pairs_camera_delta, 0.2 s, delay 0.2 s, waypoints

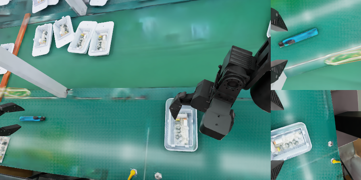R 171 108 617, -7 60 80, -91 -36 19, 108. L -462 110 830, 38 -2 92, 26 -96 -13, 67. Camera 712, -32 -35 -88

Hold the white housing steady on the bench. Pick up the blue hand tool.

R: position x=-13 y=+4 z=+9 rotation rx=-0.2 ry=+1.7 rz=-7.8 | L: position x=-14 y=-2 z=+10 rotation rx=-8.6 ry=+1.3 rz=-3.9 grip=-3
